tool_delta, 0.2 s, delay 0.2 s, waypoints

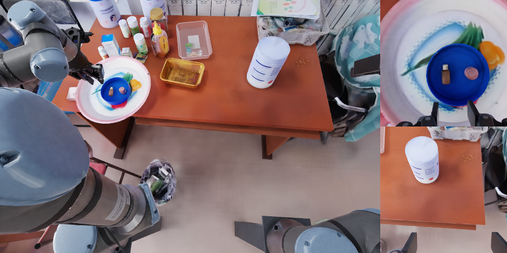R 386 353 283, 4 88 48, 100 -2 -5, 87. L -389 609 479, 6 99 13, 100 -6 -2, 39. Camera 770, -3 91 41, 100 4 0

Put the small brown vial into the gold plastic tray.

L519492543500494500496
